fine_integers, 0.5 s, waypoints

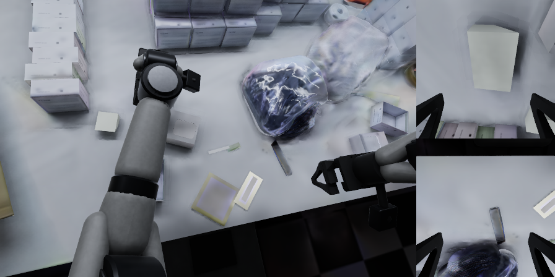R 301 -179 139, -1 1 -100, 0 100 1, 89. L 606 202 65, 20 14 -97, -96 21 -17, 89. Camera 295 210 608, 27 -24 -93, -18 -96 19
30148,-17899,13902,23,-31320,-220,8892,60573,20192,6507,-18312,22399,-320,8919

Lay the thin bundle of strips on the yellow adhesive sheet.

30049,-17899,13704,23,-31320,-220,8883,60811,20216,2104,-18548,22258,-258,6923
